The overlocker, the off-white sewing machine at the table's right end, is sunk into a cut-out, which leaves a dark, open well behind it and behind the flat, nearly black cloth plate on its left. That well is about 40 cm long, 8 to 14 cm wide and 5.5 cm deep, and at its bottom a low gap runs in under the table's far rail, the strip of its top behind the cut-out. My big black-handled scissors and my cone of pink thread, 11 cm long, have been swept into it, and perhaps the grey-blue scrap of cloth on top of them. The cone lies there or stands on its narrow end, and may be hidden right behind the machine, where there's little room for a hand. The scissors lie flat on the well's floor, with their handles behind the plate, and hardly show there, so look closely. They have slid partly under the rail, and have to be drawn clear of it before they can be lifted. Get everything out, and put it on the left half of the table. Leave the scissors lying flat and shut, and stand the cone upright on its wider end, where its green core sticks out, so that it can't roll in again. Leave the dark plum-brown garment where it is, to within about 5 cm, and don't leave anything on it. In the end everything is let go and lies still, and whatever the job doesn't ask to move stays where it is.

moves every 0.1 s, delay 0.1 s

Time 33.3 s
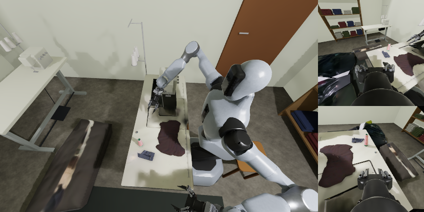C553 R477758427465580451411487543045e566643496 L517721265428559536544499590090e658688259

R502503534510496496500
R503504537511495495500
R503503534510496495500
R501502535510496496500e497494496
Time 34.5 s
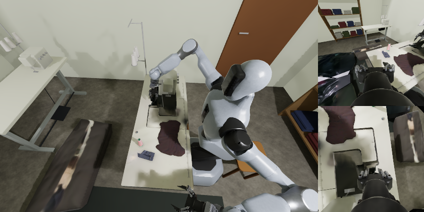C553 R483764469493599488402495517045e558633487 L517721265428559536544499590090e658688259

R504510532509496495481
R505513533509497495481
R505514532508497496487
R503509519505498497500
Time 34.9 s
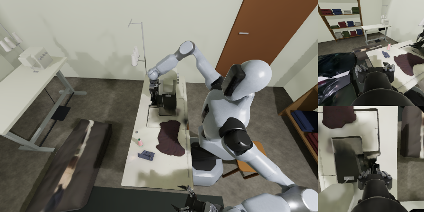C553 R485769483499600500401499511027e553634484 L517721265428559536544499590090e658688259

R502508515504499497500
R502509515504498498500
R503509515504498498500
R502507512503499498500
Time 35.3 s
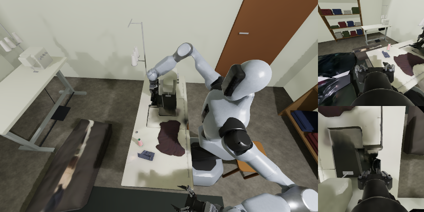C553 R486772489503600506400502509027e550636482 L517721265428559536544499590090e658688259

R500505509503499499500
R501505508
R501504507502499499500e499505502
R501504507
